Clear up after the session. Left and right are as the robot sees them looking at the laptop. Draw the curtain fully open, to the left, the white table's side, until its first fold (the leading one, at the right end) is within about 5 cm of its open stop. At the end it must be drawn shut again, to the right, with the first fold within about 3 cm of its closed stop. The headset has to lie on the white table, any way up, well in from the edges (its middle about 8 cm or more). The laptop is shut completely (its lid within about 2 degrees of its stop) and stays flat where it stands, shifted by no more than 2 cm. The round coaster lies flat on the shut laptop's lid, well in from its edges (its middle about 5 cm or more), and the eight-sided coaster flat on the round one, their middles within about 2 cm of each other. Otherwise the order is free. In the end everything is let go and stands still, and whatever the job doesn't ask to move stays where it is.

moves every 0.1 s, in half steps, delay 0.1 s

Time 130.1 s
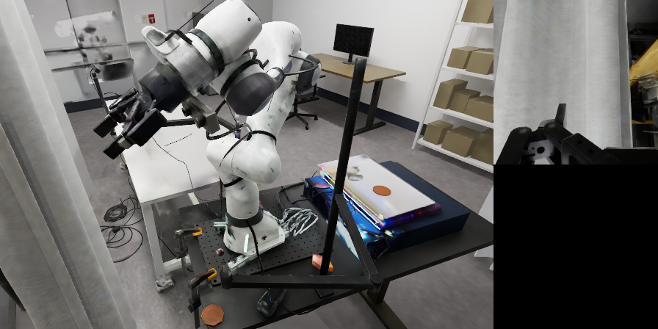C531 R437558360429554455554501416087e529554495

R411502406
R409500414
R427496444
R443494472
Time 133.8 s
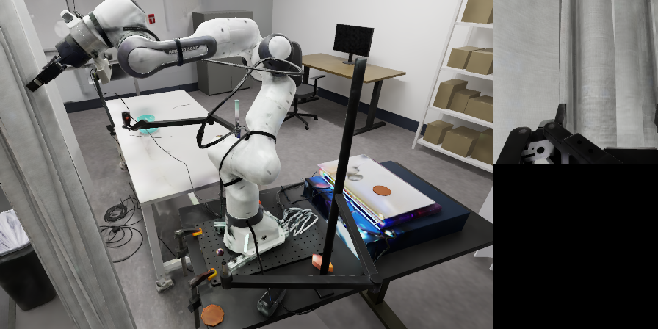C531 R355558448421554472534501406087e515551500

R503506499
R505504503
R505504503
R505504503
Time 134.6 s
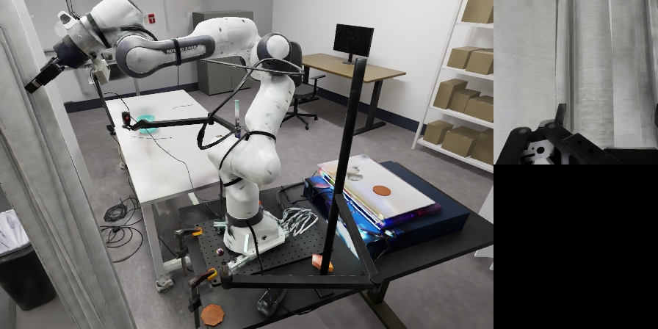C531 R354559447421555471534500406087e514550500

R505500503
R505500503
R504500502
R504500500
R504500500
hold
R503502499
R503502497
R499502502
R495502506
R494500508
R490500513
R487500518
R486500520
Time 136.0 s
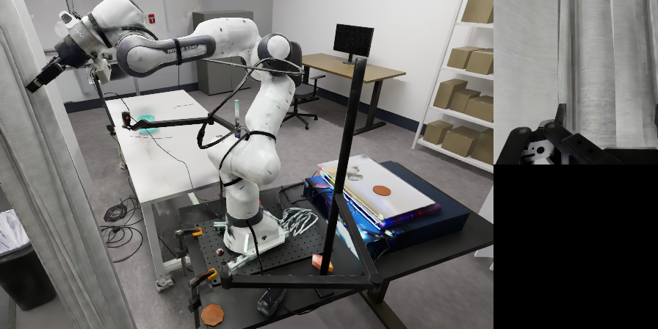C531 R355559448421555471535500406087e514551500

R483500523
R480498524
R478498523
R477496522
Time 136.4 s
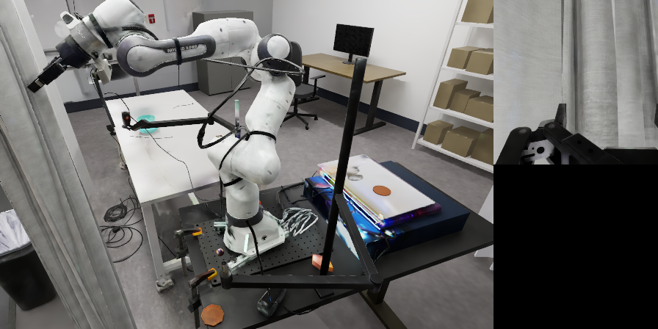C531 R354559450421555471535500406087e515551500

R475494521
R475494521
R470494526
R468494532
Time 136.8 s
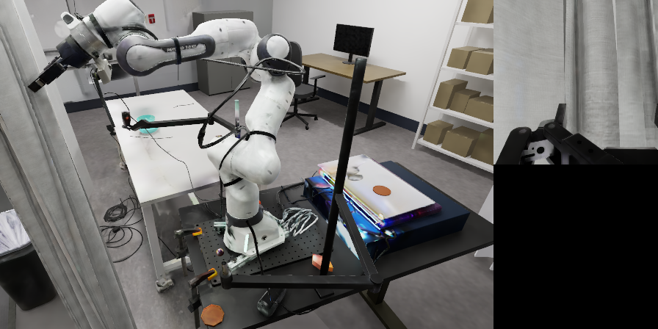C531 R354559451422555470535500406087e514551501

R467494533
R465494539
R500500500500500500500
hold
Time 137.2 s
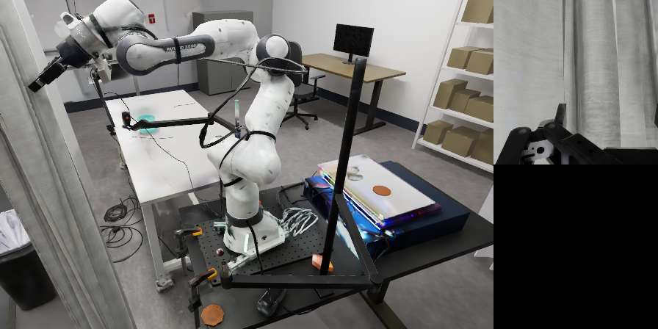C531 R354559451422554469537500407087e514552502

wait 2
R503500493
R506500483500500500500
R512498470
R516498461500498500500
R519498458
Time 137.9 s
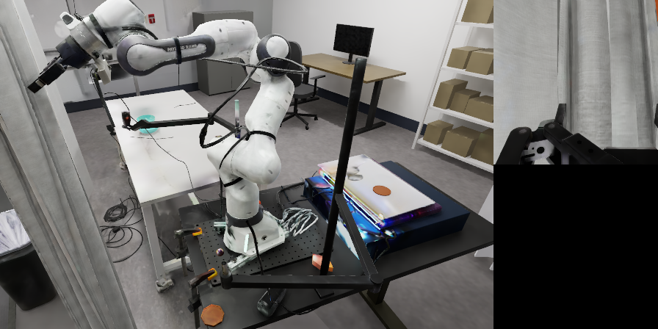C531 R355559448423554468538500408087e514552502

R519498458
R523498455500498500500
R525500450
R533500438500494500500
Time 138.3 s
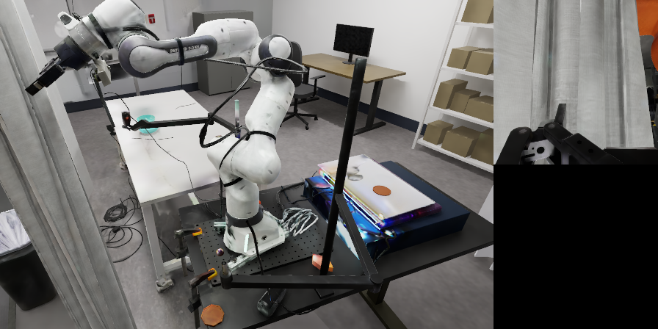C531 R358559441423555466541501409087e515552501

R540502428498492499500
R562500394498486499500
R583500362497482501500
R598500338496480500500
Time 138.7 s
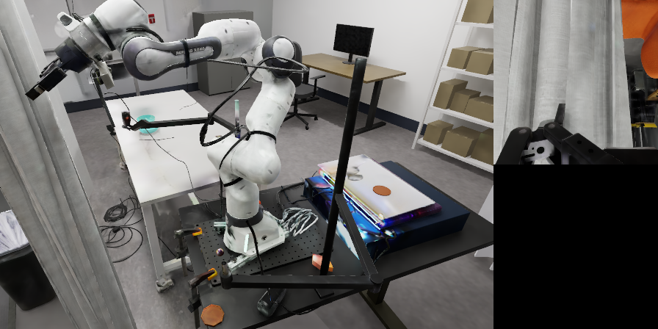C531 R364559431425555463545502411087e516552501

R605500328496478500500
R607500329495476497500
R607500329495476497500
R606500331493476497500
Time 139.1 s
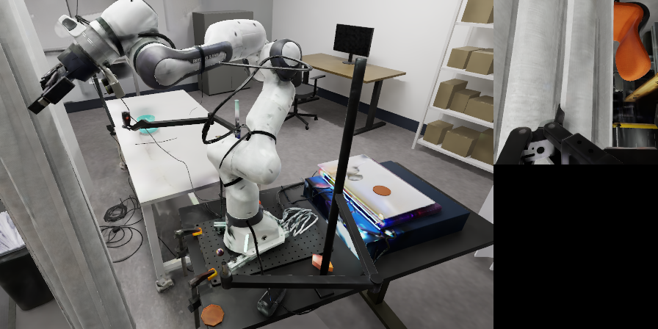C531 R379559408429555456554503416087e518553501

R607498329493476497500
R609498330493476497500
R609498330493474497500
R607498329493474497500
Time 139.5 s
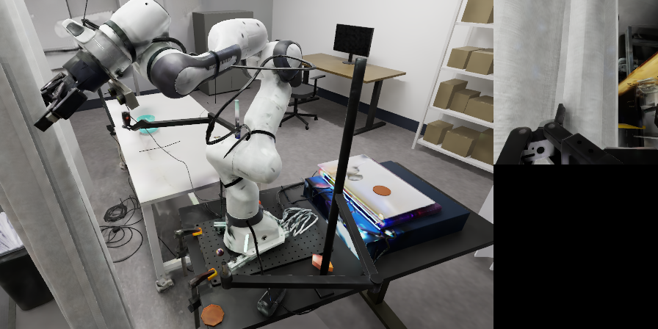C531 R395559385434555448564503423087e516552500

R608498327493474497500
R607496325493474497500
R606496322493474497500
R606496322494474495500
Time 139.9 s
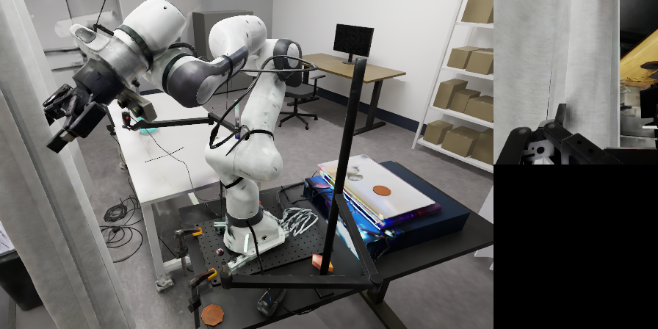C531 R412559363441555440573504432087e513549497

R606494322494476495500
R607494320496476494500
R608492318496476494500
R610492317496474494500
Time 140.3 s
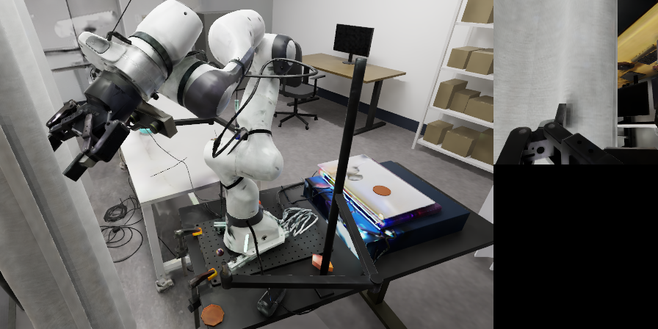C531 R429560342449555433581504441087e508544490

R610490317494474495500
R613490316494472495500
R615488317494470495500
R603488334494472495500
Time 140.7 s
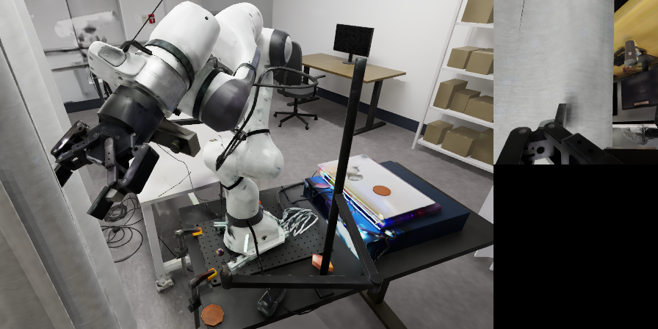C531 R446560321459555427588503453087e503538479

R588486351495476496500
R563486382495482496500
R544484404495486496500
R524484429495490497500
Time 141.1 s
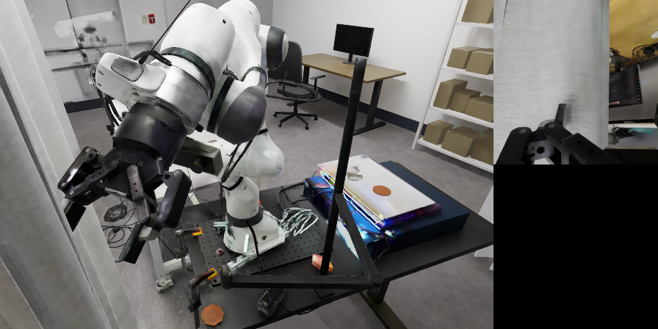C531 R460561304468556423593502463087e499535468

R506484448496494500500
R497484459496496500500
R493484464496496500500
R493484464496496500500
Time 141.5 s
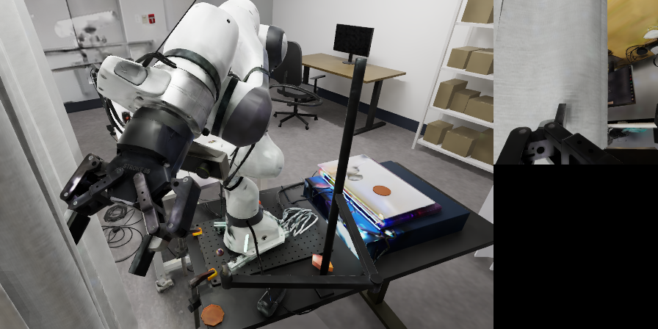C531 R463561301470556423594501465087e498535465

R493484464496496500500
R493484464496496500500
R493484464496496500500
R497484459496496500500
R498484455495496502500
R502484453495498502500
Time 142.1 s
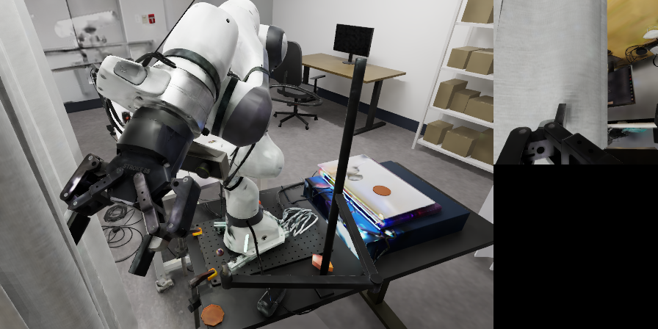C531 R463561301471556423594501465087e498535465

R504484449
R504484449
R503484451
R500484452
